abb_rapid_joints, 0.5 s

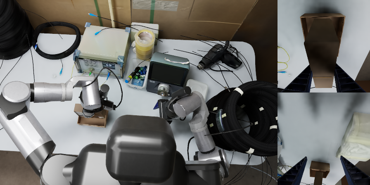R joints -21 -24 11 -118 -50 103 30, 302 -94 123, 5 36 -93, -99 -12 -10, 74. L joints -88 67 -95 -118 78 75 106, 311 247 145, 1 19 -98, -100 4 0, 42. Camera 9 -24 1224, 35 2 -93, 6 -100 0
T_ROB_R: MoveAbsJ [-21.1,-24.0,11.5,-118.0,-49.6,103.3,30.0], vmax, fine, tool0;
T_ROB_R: g_MoveTo 73.8;
T_ROB_L: MoveAbsJ [-88.1,67.1,-94.9,-118.3,77.6,75.2,106.2], vmax, fine, tool0;
T_ROB_L: g_MoveTo 42.5;

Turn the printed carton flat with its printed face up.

T_ROB_R: MoveAbsJ [-22.4,-26.7,14.2,-115.6,-55.0,97.5,43.1], vmax, fine, tool0;
T_ROB_R: g_MoveTo 73.7;
T_ROB_L: MoveAbsJ [-83.7,83.2,-89.8,-115.9,91.6,63.3,114.1], vmax, fine, tool0;
T_ROB_L: g_MoveTo 35.4;
